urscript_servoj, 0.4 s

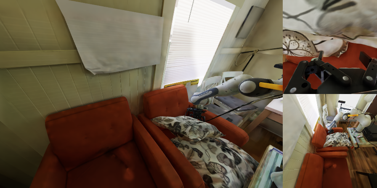R joints -28 73 6 -74 -3 115 64, 505 -201 -210, -44 28 -85, 90 11 -43, 87. Camera 256 663 548, 73 -45 -52, -50 -86 3
servoj([-0.4962, 1.2670, 0.1103, -1.2881, -0.0478, 2.0035, 1.1253])
rq_move(2)

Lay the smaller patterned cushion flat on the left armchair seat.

servoj([-0.5014, 1.2883, 0.1314, -1.2804, -0.0171, 1.9783, 1.1604])
rq_move(1)
